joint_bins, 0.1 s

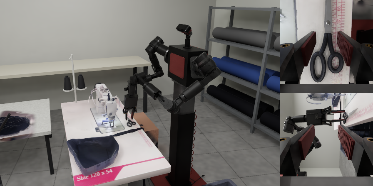R joints -125 86 117 -100 129 82 -18, 328 -244 125, 32 95 -1, 0 -1 -100, 44. L joints 34 96 -59 -76 -42 94 21, 423 23 32, 0 -31 -95, -100 0 0, 39. Camera 936 1678 870, -32 -88 -34, -94 34 0

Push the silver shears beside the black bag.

128 128 128 128 128 128 128 135 129 128 128 129 129 126 128 118
